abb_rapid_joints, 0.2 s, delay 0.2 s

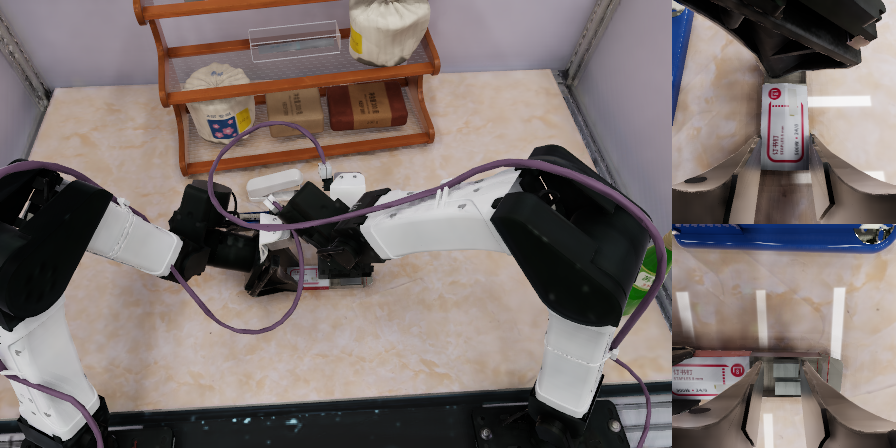R joints 52 105 61 -23 29 47, 275 -43 29, 57 -3 -82, -3 -100 2, 29. L joints -27 107 38 25 55 39, 262 33 22, -1 -92 -40, -100 1 1, 38. Camera -128 -8 745, 56 -3 -83, -6 -100 0
T_ROB_R: MoveAbsJ [52.0,105.4,60.8,-22.8,28.6,47.0], vmax, fine, tool0;
T_ROB_R: g_MoveTo 29.2;
T_ROB_L: MoveAbsJ [-27.0,107.3,38.2,24.6,55.1,38.8], vmax, fine, tool0;
T_ROB_L: g_MoveTo 38.0;

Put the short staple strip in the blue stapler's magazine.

T_ROB_R: MoveAbsJ [51.8,105.1,59.5,-21.5,27.7,45.9], vmax, fine, tool0;
T_ROB_R: g_MoveTo 28.8;
T_ROB_L: g_MoveTo 35.5;
